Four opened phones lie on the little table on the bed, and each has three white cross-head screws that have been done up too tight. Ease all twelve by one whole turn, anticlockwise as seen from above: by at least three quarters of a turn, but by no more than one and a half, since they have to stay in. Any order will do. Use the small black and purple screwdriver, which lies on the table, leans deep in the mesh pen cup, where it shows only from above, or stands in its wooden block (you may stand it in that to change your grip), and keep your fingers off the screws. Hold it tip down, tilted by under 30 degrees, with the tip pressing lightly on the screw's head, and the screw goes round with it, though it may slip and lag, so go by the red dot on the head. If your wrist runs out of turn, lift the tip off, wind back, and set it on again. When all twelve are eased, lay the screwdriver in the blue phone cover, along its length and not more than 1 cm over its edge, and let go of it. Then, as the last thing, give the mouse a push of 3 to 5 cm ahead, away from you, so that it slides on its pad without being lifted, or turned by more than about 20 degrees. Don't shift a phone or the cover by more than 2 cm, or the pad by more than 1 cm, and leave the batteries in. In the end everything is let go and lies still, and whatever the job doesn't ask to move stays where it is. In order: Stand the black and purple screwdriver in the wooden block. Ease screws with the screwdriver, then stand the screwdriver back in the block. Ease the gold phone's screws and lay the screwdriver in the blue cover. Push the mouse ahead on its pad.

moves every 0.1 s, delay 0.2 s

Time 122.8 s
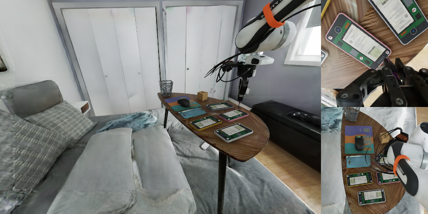C525 R602569402500600500544500590018e614457292

R500502501499469501490e499501504
R500502501499468501490e499501504
R500502501499467501490e499501504
R500502501499466501490e499501504
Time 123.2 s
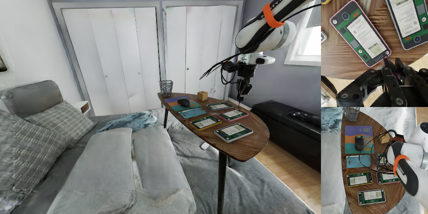C525 R602569402500600500516500599018e614457292

R500502501499465501490e499501504
R500502501499465501490e499501504
R500502500499464501490e499501504
R500502500499464501490e499501504
